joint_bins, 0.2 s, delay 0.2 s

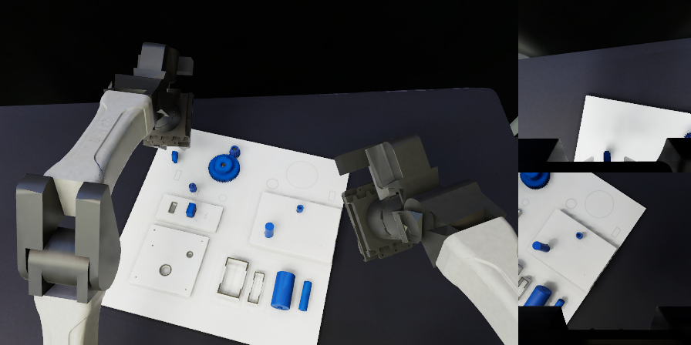R joints 14 72 59 -53 0 0, 244 -187 137, 40 10 -91, 26 -97 0, 28. L joints -14 135 115 -44 -2 -5, 510 126 47, 44 -8 -90, -16 -99 1, 34. Camera 2 10 820, 49 -5 -87, -9 -100 0

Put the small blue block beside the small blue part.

128 128 128 128 128 128 94 128 128 127 128 128 129 116
